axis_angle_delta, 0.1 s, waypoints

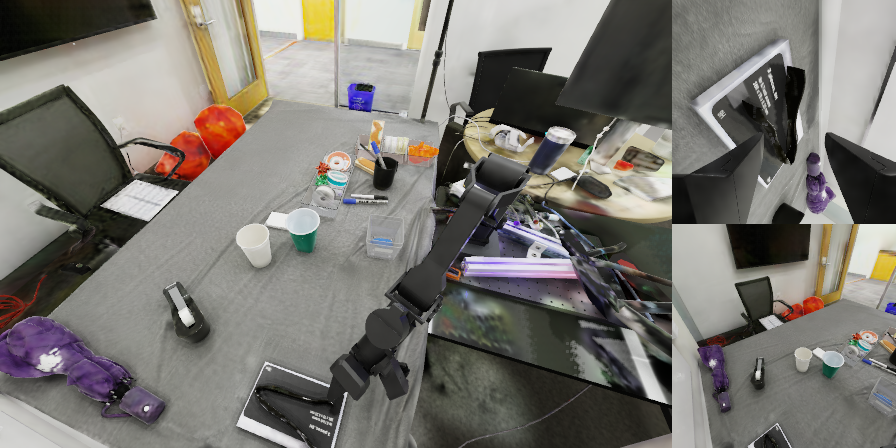R 274 508 90, 45 67 -59, 18 57 80, 44. Camera 243 611 667, 20 -64 -74, -95 -30 0

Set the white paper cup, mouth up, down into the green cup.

position: 3.5 -1.0 1.0; rotation: 0.31 0.56 -0.77 11.9; gripper: 4.4
